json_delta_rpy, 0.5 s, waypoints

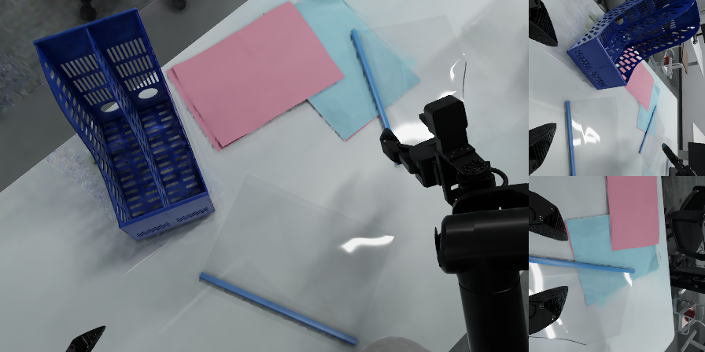R 460 -350 128, 73 -10 -67, -1 -99 14, 60. L 279 197 179, 65 -56 -51, -71 -70 -13, 92. Camera 198 23 1006, 28 -11 -95, -36 -93 0

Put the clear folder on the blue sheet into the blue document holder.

{"right": {"position": {"x": 55.2, "y": -5.0, "z": -80.9}, "rotation": {"roll": -13.7, "pitch": 5.0, "yaw": -8.6}, "grip": 0.27}, "left": {"position": {"x": -14.8, "y": -114.9, "z": -44.9}, "rotation": {"roll": 14.9, "pitch": -1.4, "yaw": -30.8}, "grip": 0.39}}
